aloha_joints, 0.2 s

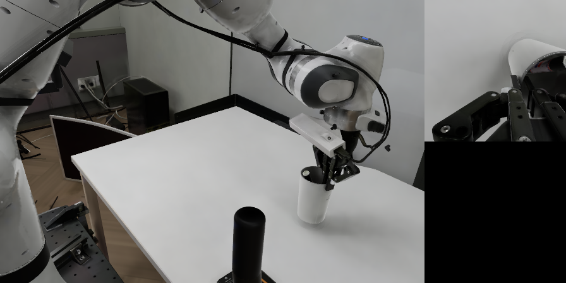R joints -9 34 -9 -100 13 133 -10, 639 -184 155, 1 6 -100, 27 96 6, 6. Camera -14 -527 630, 57 68 -47, 77 -64 0
[-0.157, 0.586, -0.157, -1.746, 0.227, 2.322, -0.167, 0.07]

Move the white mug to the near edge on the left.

[-0.158, 0.584, -0.154, -1.749, 0.228, 2.321, -0.176, 0.00]
